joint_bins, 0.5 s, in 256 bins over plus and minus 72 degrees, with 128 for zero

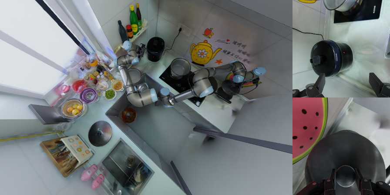R joints -163 -128 -53 -74 84 24, 87 -1043 280, -3 -30 -95, -99 13 -1, 41. L joints -67 -57 -117 -76 55 137, 412 69 409, 47 -44 -77, -69 37 -63, 88. Camera -342 -3 1220, 25 3 -97, 4 -100 -2

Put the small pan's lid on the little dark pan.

123 109 143 133 131 118 0 128 128 128 128 128 128 255
